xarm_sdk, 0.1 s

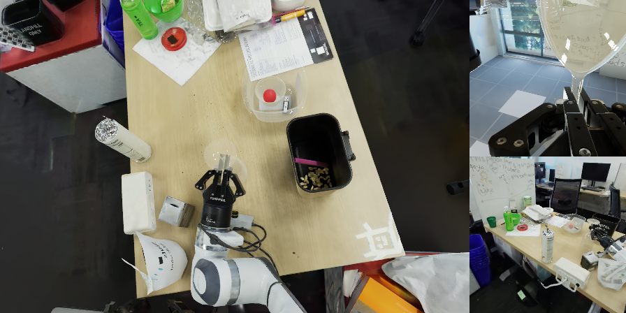R 583 -137 157, 96 -15 24, 16 99 0, 9. Camera 386 -284 825, 29 17 -94, 3 -99 -17
arm.set_servo_cartesian([583.0, -136.6, 156.7, 0.6, 75.9, -8.4])
arm.set_gripper_position(90)

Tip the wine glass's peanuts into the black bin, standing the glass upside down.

arm.set_servo_cartesian([582.3, -137.2, 159.6, 0.2, 75.9, -8.7])
arm.set_gripper_position(40)
